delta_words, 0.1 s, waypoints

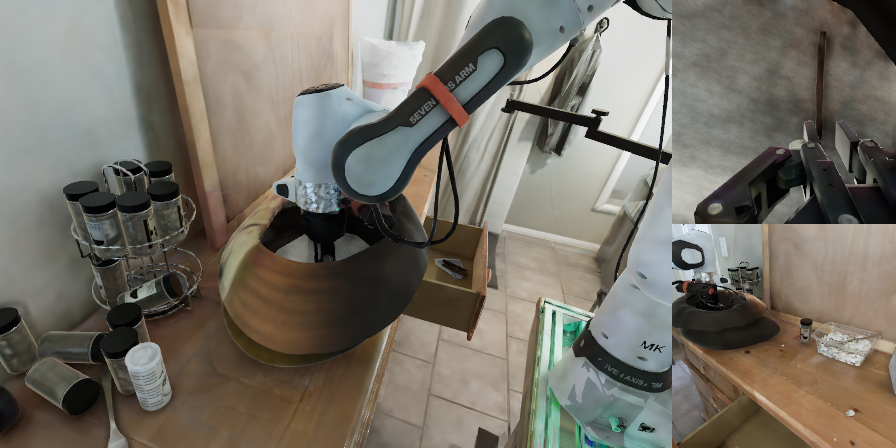R 9 464 525, 8 99 -8, 12 -8 -99, 20. Camera 789, 3 53 85, 100 -6 0

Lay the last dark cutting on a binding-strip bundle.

R down 14 away 2 cw 1 open 1
